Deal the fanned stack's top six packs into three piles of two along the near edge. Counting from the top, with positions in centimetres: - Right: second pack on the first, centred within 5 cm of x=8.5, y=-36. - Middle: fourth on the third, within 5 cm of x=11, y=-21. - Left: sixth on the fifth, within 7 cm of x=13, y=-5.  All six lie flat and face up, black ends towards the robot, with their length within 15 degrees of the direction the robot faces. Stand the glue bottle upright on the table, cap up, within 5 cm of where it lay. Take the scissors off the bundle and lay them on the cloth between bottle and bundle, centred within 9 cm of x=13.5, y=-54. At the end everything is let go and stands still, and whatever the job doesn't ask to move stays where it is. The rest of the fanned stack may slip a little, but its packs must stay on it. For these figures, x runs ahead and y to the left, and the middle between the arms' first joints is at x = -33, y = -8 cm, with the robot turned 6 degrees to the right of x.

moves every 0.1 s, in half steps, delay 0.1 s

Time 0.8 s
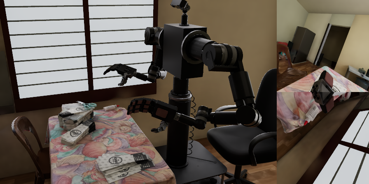C520 R456677810413538469467500594117e556669849 L508676606425566502562571534122e646657585

L408488551536506493500e456552603
L417496539539500490500e453546611
L425506527541496485500e451536616
L436520520547496480500e450526620
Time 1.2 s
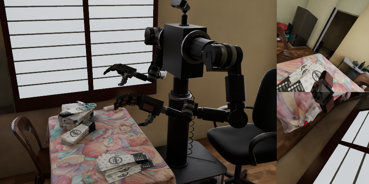C520 R456677810413538469467500594117e556669849 L492675615430568521568555549122e638666604

L451534513550492477500e452516621
L470546509552488473500e454504620
L485560514557486471500e455496618
L498568518557486469500e457486612
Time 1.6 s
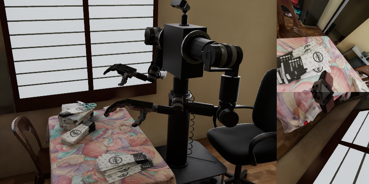C520 R456677810413538469467500594117e556669849 L483684618441567545571517568122e628669629

L512572532559486470500e460480605
L524572540559484470500e465474596
L530570547557484471500e467472584
L534560550550486473500e471470572
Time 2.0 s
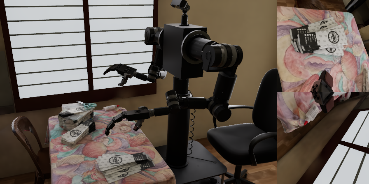C520 R456677810413538469467500594117e556669849 L486700626449555567562469572122e619665651

L535550550544488477500e477472562
L531538545536490481500e482476547
L524528536526494486500e487482531
L512514521513496492500e492490518
